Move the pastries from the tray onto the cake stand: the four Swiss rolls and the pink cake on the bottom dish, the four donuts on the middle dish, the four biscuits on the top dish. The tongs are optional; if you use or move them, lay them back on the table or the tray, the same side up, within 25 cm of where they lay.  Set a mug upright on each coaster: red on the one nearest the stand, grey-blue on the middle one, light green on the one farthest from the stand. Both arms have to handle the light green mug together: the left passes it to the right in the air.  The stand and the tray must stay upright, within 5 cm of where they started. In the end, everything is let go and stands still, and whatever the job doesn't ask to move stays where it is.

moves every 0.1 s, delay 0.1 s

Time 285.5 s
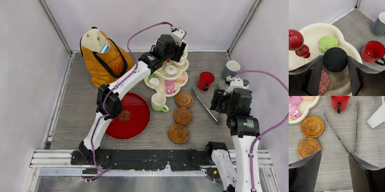C561 R583684347507556582600500491037 L543671415562529573576499435058

R506503521499503500500
R513505543499506500500 L499497499
R518505559499508501500 L499496497
R522504570499510501500 L496491494499500501500
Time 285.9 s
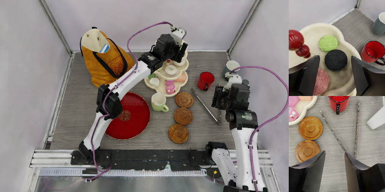C561 R584687353508560579599499490036 L543670415562528573576499435060

R524499574501512501500 L493487490
R523494573502513501500 L486477483498500502500
R523492570503513502500 L480466477498500502500
R523497566499513502500 L471456474500497499500
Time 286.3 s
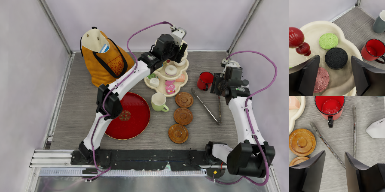C561 R591695376515570570598499481036 L541670414561532572576500435060

R523506561495513503500 L464448474504494495500
R521510557493512503500 L451457470504490495500
R520512553493512503500 L443469467503487496500
R517512547498509502500 L431486461499484499500
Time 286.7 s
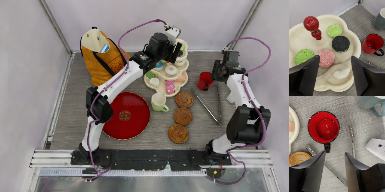C561 R597701396519575563596499472036 L529662405556533576580500440060

R514513542502507501500 L423497455496483501500
R509515521501504501500 L418504451494483502500
R506513510500503501500 L414507450493483502500
R505503504 L413513450492483502500
